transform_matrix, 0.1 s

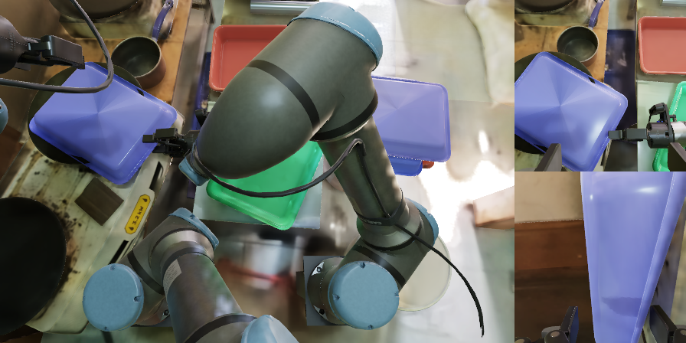R 389 268 151, 2 100 -4, -5 -4 -100, 64. L 370 287 529, 44 -2 -90, -1 -100 2, 88. Camera 40 -51 945, 31 2 -95, -1 -100 -2
right matrix: 0.999 -0.046 0.020 0.389 -0.021 -0.042 0.999 0.268 -0.045 -0.998 -0.043 0.151; gripper: 0.064
left matrix: 0.897 -0.015 0.441 0.370 -0.006 -1.000 -0.021 0.287 0.441 0.016 -0.897 0.529; gripper: 0.088

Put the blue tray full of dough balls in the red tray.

right matrix: 0.999 -0.047 0.020 0.388 -0.022 -0.043 0.999 0.284 -0.047 -0.998 -0.044 0.149; gripper: 0.065
